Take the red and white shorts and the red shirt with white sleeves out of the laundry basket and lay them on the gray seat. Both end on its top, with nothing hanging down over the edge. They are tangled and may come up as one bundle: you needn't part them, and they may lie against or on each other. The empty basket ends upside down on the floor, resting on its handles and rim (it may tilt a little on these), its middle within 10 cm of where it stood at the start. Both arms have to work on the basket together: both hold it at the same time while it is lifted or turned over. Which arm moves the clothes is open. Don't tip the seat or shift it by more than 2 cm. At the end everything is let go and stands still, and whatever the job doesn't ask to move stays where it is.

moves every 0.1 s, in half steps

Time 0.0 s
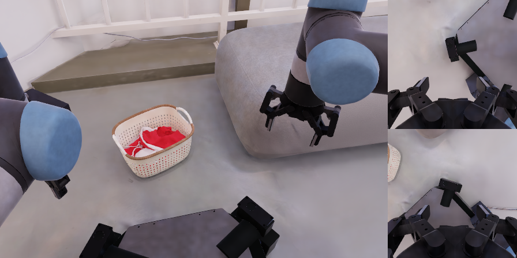C545 R551614360500600501587501451085 L429618331501600497587498450085

R479514517502492498500
R456528536503486496500
R429546556505476495500
R420554565505474493500
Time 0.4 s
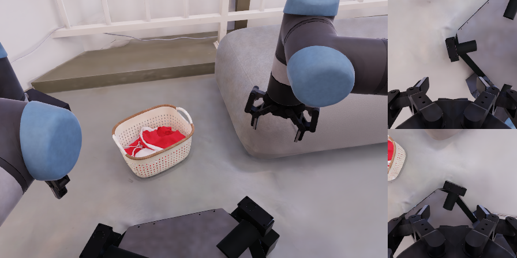C545 R543618367502600504592500460085 L429618331501600497587498450085

R406564575507468491500
R399568580505468491500
R395570583505466491500
R397570584505466491500
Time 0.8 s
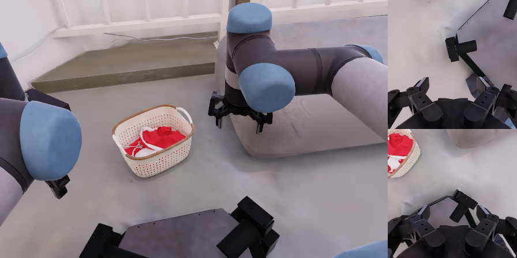C545 R528628380506599509597497477085 L429618331501600497587498450085

R395570583508464489500
R395570583508466489500
R394568585508466489500
R396570586507466491500
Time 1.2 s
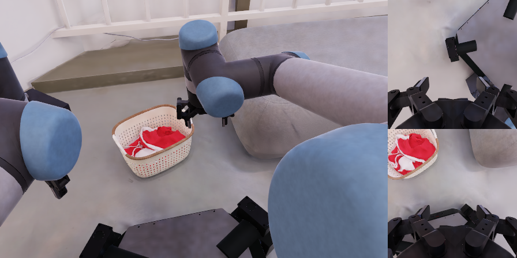C545 R506642398510598516600490500085 L429618331501600497587498450085

R396570586507464491500
R395570583507464491500
R395570583508464489500
R395570583508466489500
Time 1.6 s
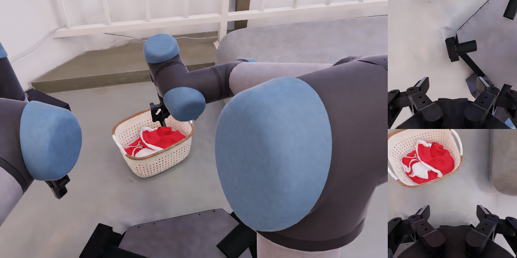C545 R487654414511596524596484522085 L429618331501600497587498450085

R395572583506466489500
R395572583505466491500
R398574586503466490500
R404578589503468490500
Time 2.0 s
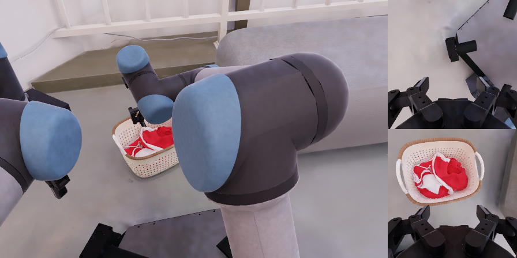C545 R469666430511595530589477540085 L429618331501600497587498450085

R416586589497476492500
R426592588493480493500
R448588579487490494500
R463584571485494494500
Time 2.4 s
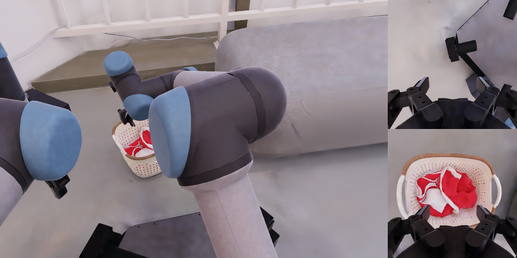C545 R457679444511595529583475550085 L429618331501600497587498450085

R478570553484500496500
R483560544488500496500
R495536521492500499500
R501520508
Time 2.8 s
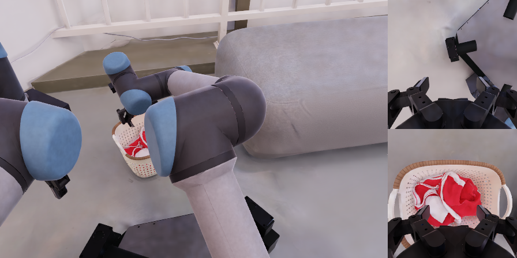C545 R453688453513597522582477552085 L429618331501600497587498450085

R505510497
R505508497
R505508497
R502506498
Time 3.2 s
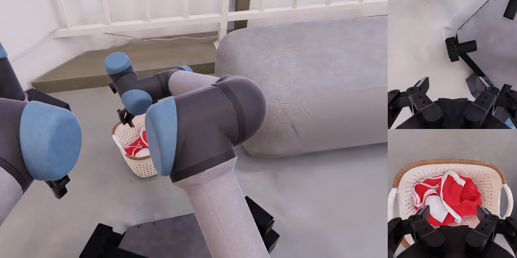C545 R453689453513597521582478552085 L429618331501600497587498450085

R502504498
R502504498
hold
hold
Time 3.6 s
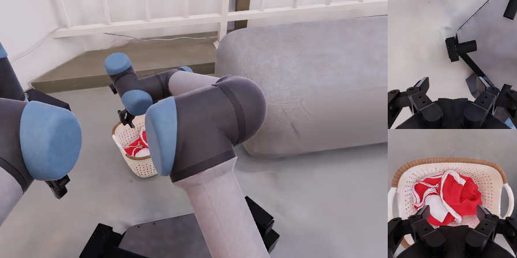C545 R454689452513597521582478552085 L429618331501600497587498450085

hold
R502520502
R505540505
R509566509
R511574510
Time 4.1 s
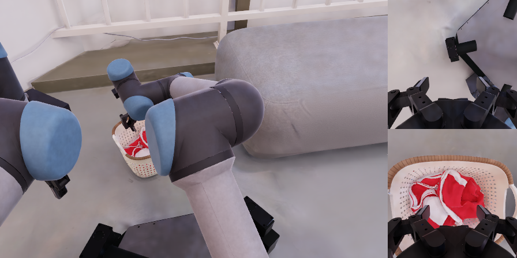C545 R455697454513597521582478552085 L429618331501600497587498450085

R510582512
R510580512
R510574512
R508564513
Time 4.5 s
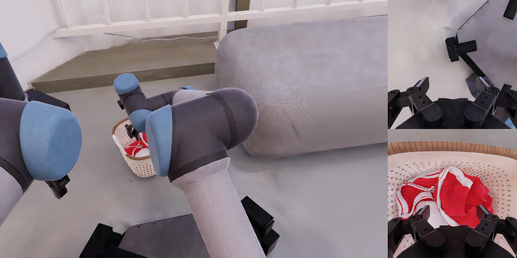C545 R457710455513597521582478553085 L429618331501600497587498450085

R506548513
R504538511
R503520507
R499508504
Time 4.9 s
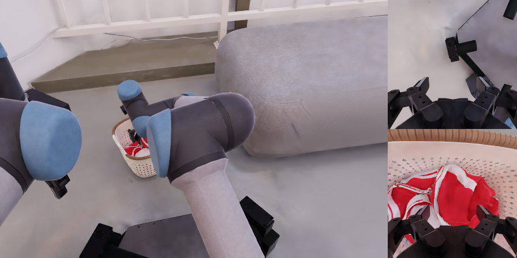C545 R457717456513597520582478553085 L429618331501600497587498450085

R499500504
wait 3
R498502502
R500504502
R500506502
R500504502
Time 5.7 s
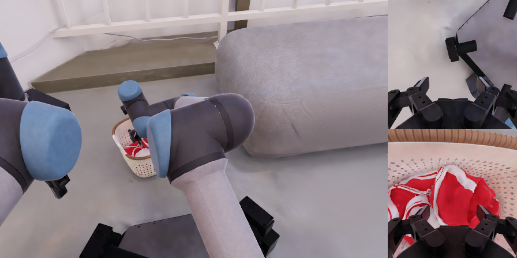C545 R457717457513597521582478552085 L429618331501600497587498450085

R500504502
R500504502
R502506502
R502506502
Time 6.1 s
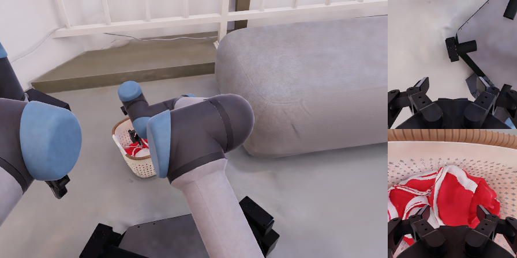C545 R458718457513597521582478553085 L429618331501600497587498450085

R502506502
R500506502
R502504502
R502504502
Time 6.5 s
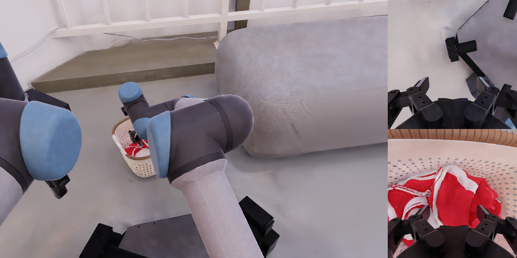C545 R458719458513597521582478553085 L429618331501600497587498450085

R502504502
R502506500
R502506500
R502506500
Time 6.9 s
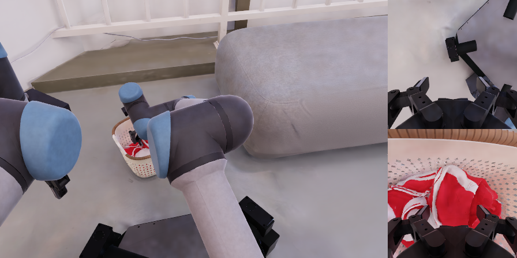C545 R458720458513597521582478552085 L429618331501600497587498450085

R502508500
R502508502
R502506502
R502506502
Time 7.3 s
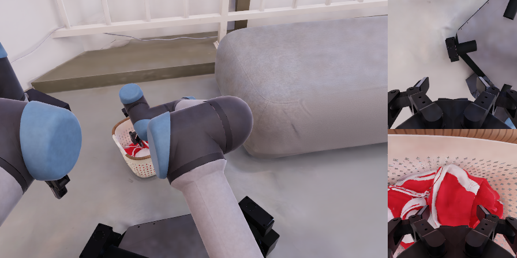C545 R458721458513597521582478553085 L429618331501600497587498450085

R502506500
R502506502
R502506502
R502506500
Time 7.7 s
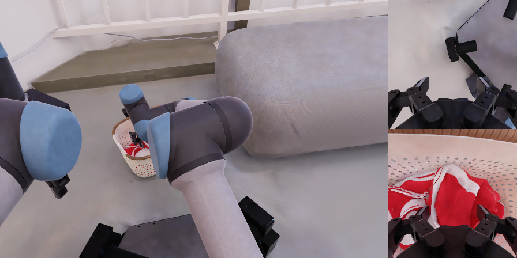C545 R458722458513597521582478552085 L429618331501600497587498450085

R502508500
R502506500
R502508500
R500500500
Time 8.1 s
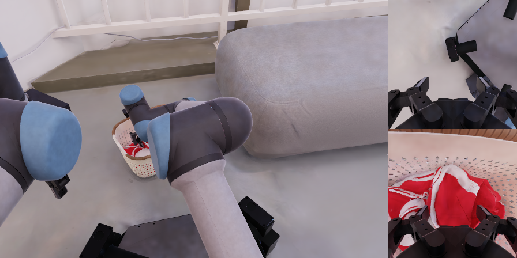C545 R458723459513597521582478552085 L429618331501600497587498450085

hold
hold
hold
R500500500500500500460
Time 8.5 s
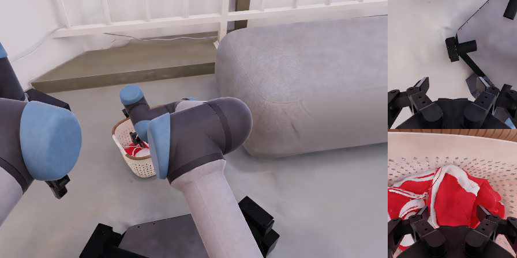C545 R458723459513597521582478552084 L429618331501600497587498450085

R500500500500500500460
R500500500500500500460
R498502498500500500460
R500502498500500500460
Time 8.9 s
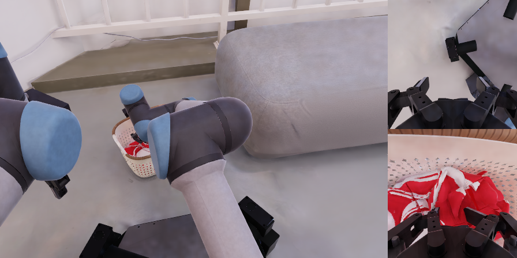C545 R458722459513597521582478552040 L429618331501600497587498450085

R500502498500500500460
R503502496500500500461
R503502496500500500462
R503502496500500500464
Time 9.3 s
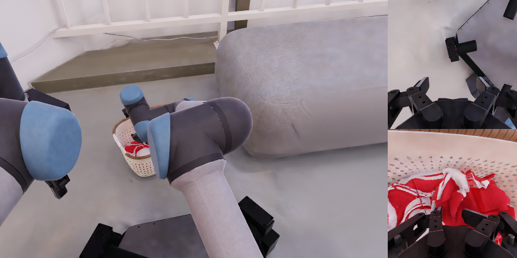C545 R458722459512597521582478552034 L429618331501600497587498450085

R502500498498500500466
R502500498498500498467
R502500498500500498468
R504502499500500498469
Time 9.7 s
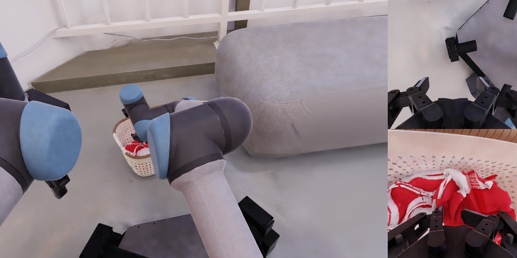C545 R458722459513597521582478553030 L429618331501600497587498450085

R502504498500500500470
R502502498498500500470
R502502498500500500470
R502502498
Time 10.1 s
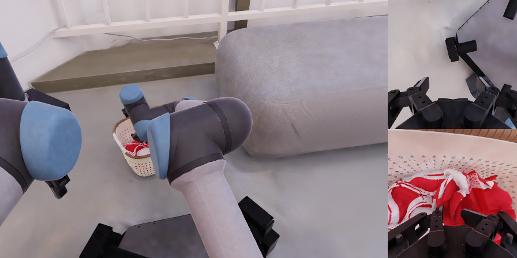C545 R458722459513597521582478553029 L429618331501600497587498450085

R504504499
R502502498
R502502498
R504502499
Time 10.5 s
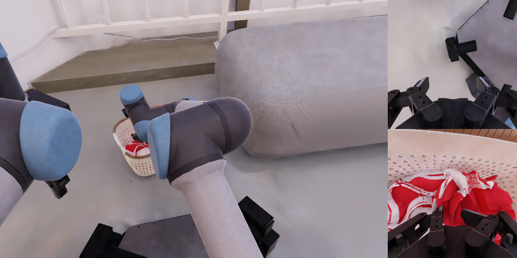C545 R458722459512597521582478553029 L429618331501600497587498450085

R502502498
R502502498
R502502498
R500500500
hold
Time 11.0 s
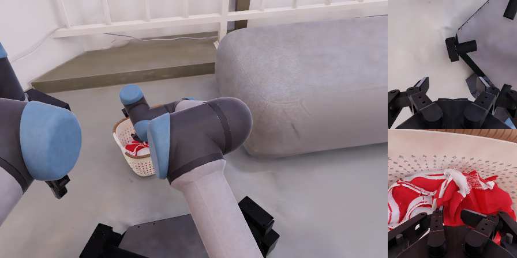C545 R457722459512597521582478553028 L429618331501600497587498450085

R500498498
R500502498500500500472
R500502498500500500473
R500500498500500500473
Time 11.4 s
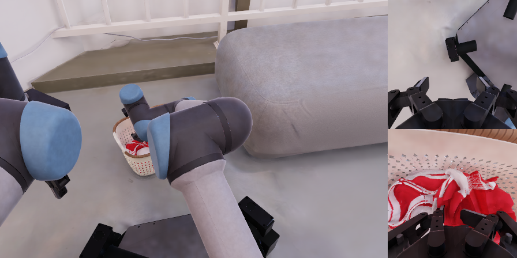C545 R457722459512597522582478553027 L429618331501600497587498450085

hold
hold
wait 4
R501482496502500502490
R499462494503502505490
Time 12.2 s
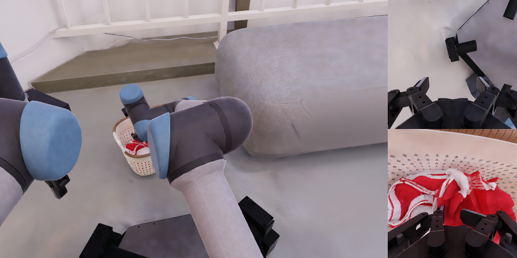C545 R457721459512597522582478553025 L429618331501600497587498450085

R495432491505502509490
R493414493506504511477
R493390493508504513480
R493376493510506514480
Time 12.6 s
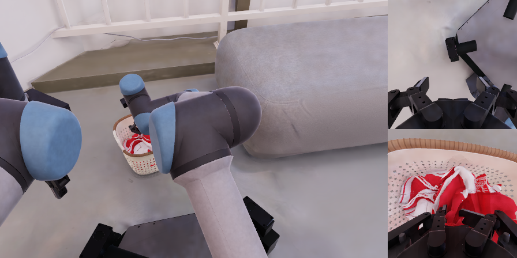C545 R456707457506597525584482550020 L429618331501600497587498450085

R498366488512504516480
R502364484513506518490
R516366476513506520490
R522366473513506520490
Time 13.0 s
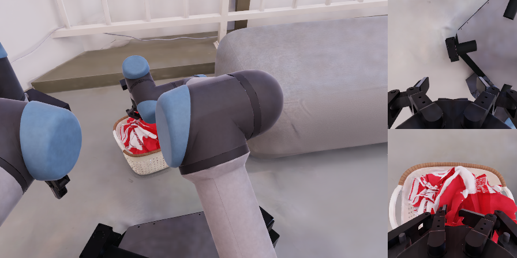C545 R457684454496595532588488547020 L429618331501600497587498450085

R533372467513506520490
R538376465515506520490
R538388465513506520490
R533398468513504518490
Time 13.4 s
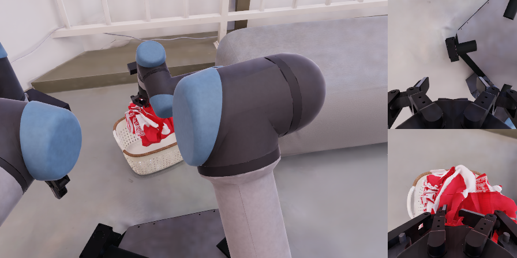C545 R463664448486591539590495543020 L429618331501600497587498450085

R521436481508504511490
R511468492503502505490
R502490500
R500492500
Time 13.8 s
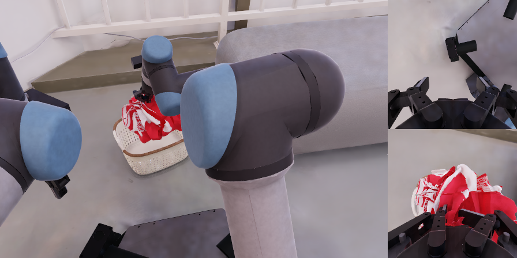C545 R465659446484590541591497542019 L429618331501600497587498450085

R500490500
R500490500
R500492500
hold
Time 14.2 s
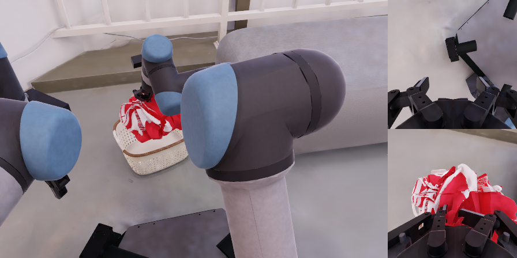C545 R465659446483589541591497542019 L429618331501600497587498450085

R510464499504502503490
R520432499506502503490
R533394499508504503490
R537382497506504503490
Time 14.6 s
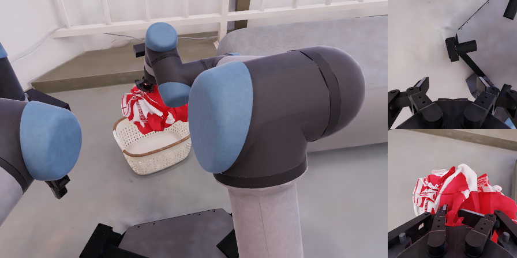C545 R469646446483588545591497540019 L429618331501600497587498450085

R541368498507504505490
R543362498507504505490
R548358503509506505490
R554360506507506505490
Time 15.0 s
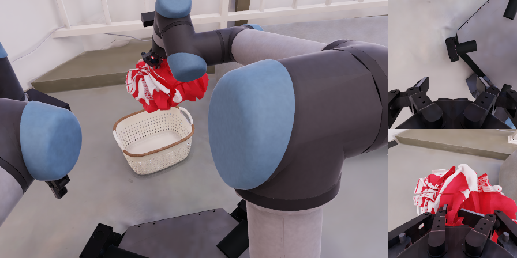C545 R477622446482585549593498537019 L429618331501600497587498450085

R569368514507508505490
R580376518507508505490
R599394529506510503490
R610408534506510503490
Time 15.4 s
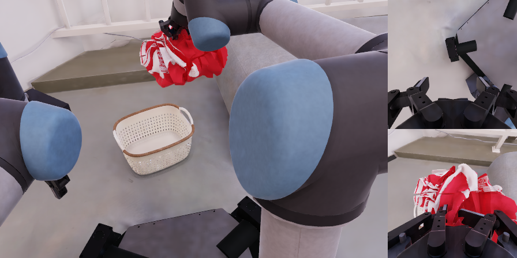C545 R492601449482583553595500532019 L429618331501600497587498450085

R623432542504510501490
R629444545504512503490
R632464552500512500490
R634474554500512500490
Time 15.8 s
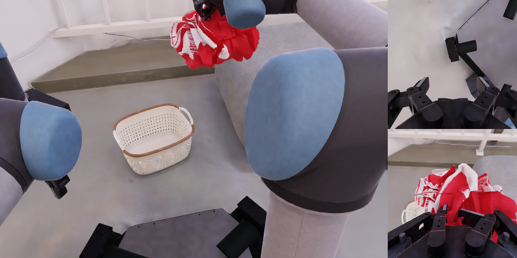C545 R515592458486582555597500525018 L429618331501600497587498450085

R635488556500512500490
R637496557500512500490
R635502558498512500490
R635504558496512499490
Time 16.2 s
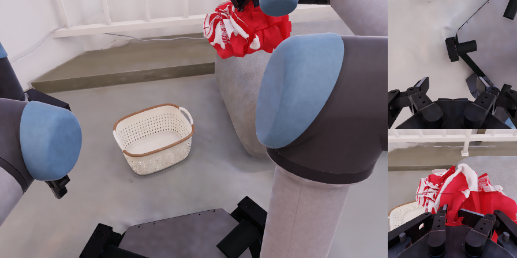C545 R540590468490582556599500517018 L429618331501600497587498450085

R635506558498512500490
R637506559498512500490
R637508559498512500490
R637506561496512501490
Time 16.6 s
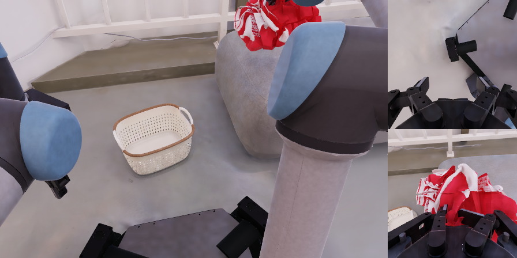C545 R564590478495583556600500509018 L429618331501600497587498450085

R635506558498512500490
R637506561498512500490
R635508558498512500490
R637510559496512501490
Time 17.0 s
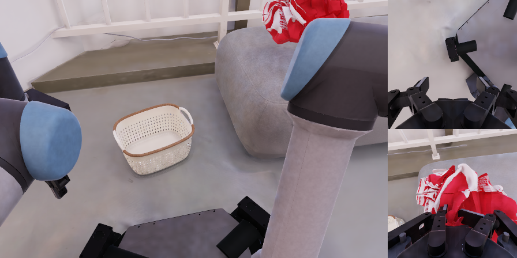C545 R589590488499583556600500501018 L429618331501600497587498450085

R633528556496510499490
R629544555498510500490
R595586542498508500490
R566614530498506502490
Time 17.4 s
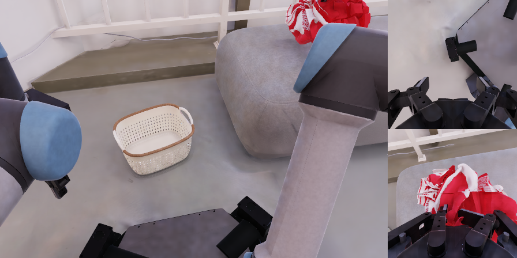C545 R609599496503584555600500495018 L429618331501600497587498450085

R528626514
R515618506
R502596500
R500582500
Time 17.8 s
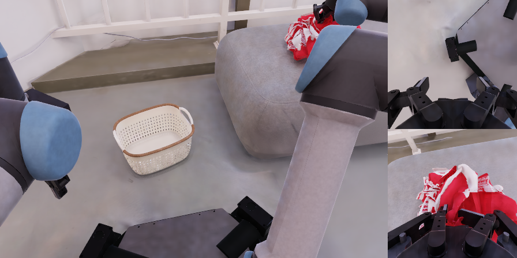C545 R612615497503584555600500495018 L429618331501600497587498450085

R500552502
R500534502
R500518502
R500516500
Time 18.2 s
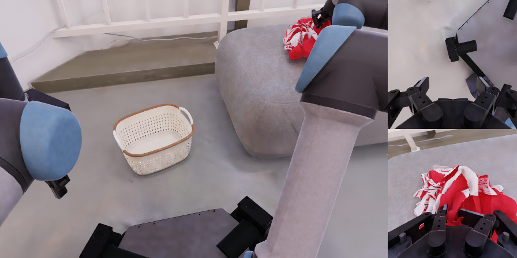C545 R612619498503584555600500495018 L429618331501600497587498450085

R500516500
R500512500
R500508500
hold
